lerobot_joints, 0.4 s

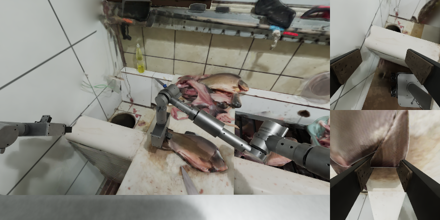R joints 153 -110 -115 -55 33 99 161, 462 18 39, -4 2 -100, -95 30 4, 41. L joints 95 112 -87 -136 8 94 -12, 434 456 197, 55 3 -83, 3 -100 -2, 78. Torso joints 369. Base. Camera 86 0 716, 67 0 -75, 0 -100 0
{"right_j1.pos": 152.5, "right_j2.pos": -109.8, "right_j3.pos": -114.7, "right_j4.pos": -54.8, "right_j5.pos": 33.5, "right_j6.pos": 98.9, "right_j7.pos": 161.0, "right_grip.pos": 52, "left_j1.pos": 94.6, "left_j2.pos": 111.9, "left_j3.pos": -86.8, "left_j4.pos": -135.5, "left_j5.pos": 7.7, "left_j6.pos": 93.8, "left_j7.pos": -11.9, "left_grip.pos": 100, "t1.pos": 369.0, "forward.pos": 0.0, "left.pos": 0.0, "turn_left.pos": 0.0}

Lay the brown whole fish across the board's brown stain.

{"right_j1.pos": 150.5, "right_j2.pos": -114.0, "right_j3.pos": -110.5, "right_j4.pos": -53.1, "right_j5.pos": 23.9, "right_j6.pos": 97.9, "right_j7.pos": 158.3, "right_grip.pos": 69, "left_j1.pos": 94.6, "left_j2.pos": 111.9, "left_j3.pos": -86.8, "left_j4.pos": -135.5, "left_j5.pos": 7.7, "left_j6.pos": 93.8, "left_j7.pos": -11.9, "left_grip.pos": 100, "t1.pos": 369.0, "forward.pos": 0.0, "left.pos": 0.0, "turn_left.pos": -0.1}
